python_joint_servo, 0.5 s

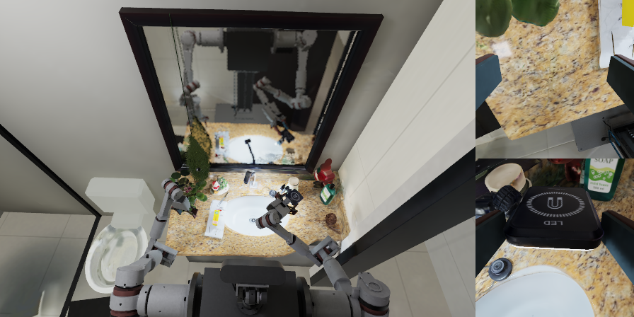R joints 138 -92 -137 -103 -30 126 68, 507 -228 187, 63 -55 -55, -71 -69 -12, 69. L joints -113 -86 112 -122 -31 137 -28, 427 304 121, -3 -14 -99, -25 -96 14, 77. Camera -84 33 1395, 57 2 -82, 4 -100 1
right.servo_j([2.415, -1.612, -2.396, -1.794, -0.527, 2.203, 1.185])
right.gripper.move(0.069)
left.servo_j([-1.977, -1.499, 1.960, -2.124, -0.533, 2.392, -0.490])
left.gripper.move(0.077)

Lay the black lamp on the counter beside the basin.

right.servo_j([2.198, -1.527, -2.503, -1.714, -0.731, 2.192, 1.597])
right.gripper.move(0.058)
left.gripper.move(0.078)
